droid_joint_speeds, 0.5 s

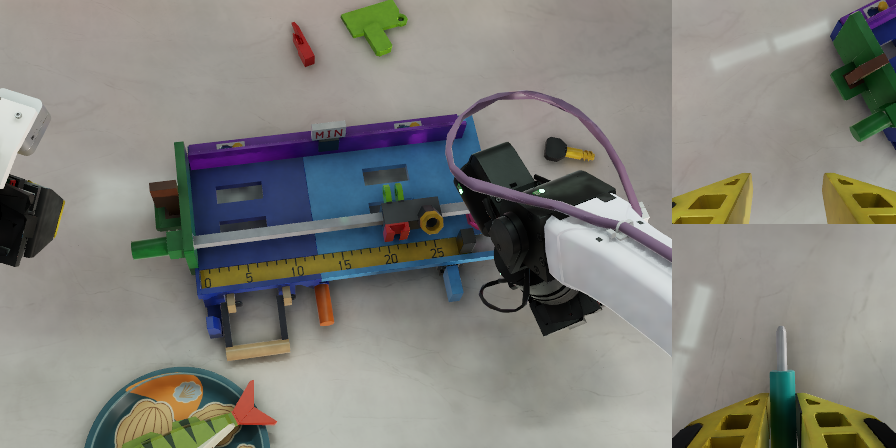R joints 22 99 59 -54 30 98, 285 -283 48, 13 -48 -87, -96 -26 1, 11. L joints -7 76 66 -50 7 11, 326 245 180, 47 -17 -86, -34 -94 0, 35. Camera 3 2 859, 40 -5 -91, -3 -100 4

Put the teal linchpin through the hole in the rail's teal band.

[-0.20, 0.01, 0.26, -0.25, -0.37, -0.13, 1.00, 0.00, 0.00, 0.00, 0.00, 0.00, 0.00, 0.61]
